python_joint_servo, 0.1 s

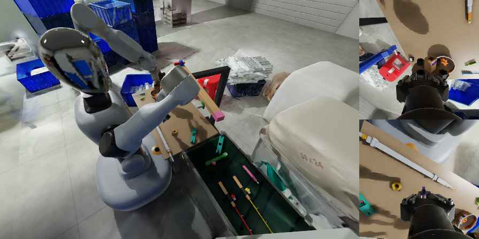R joints -115 -82 76 120 -4 14 -22, 311 76 484, 5 29 -95, -45 86 24, 10. L joints 77 69 -32 -125 -44 22 30, 450 341 621, 45 32 -83, -87 38 -32, 29. Camera 75 -585 1304, 32 57 -76, 87 -49 0
right.servo_j([-2.015, -1.431, 1.320, 2.086, -0.067, 0.240, -0.386])
right.gripper.move(0.010)
left.servo_j([1.340, 1.198, -0.560, -2.186, -0.764, 0.379, 0.516])
left.gripper.move(0.029)

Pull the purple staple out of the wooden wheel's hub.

right.servo_j([-2.086, -1.415, 1.358, 2.041, -0.163, 0.306, -0.476])
right.gripper.move(0.000)
left.gripper.move(0.000)
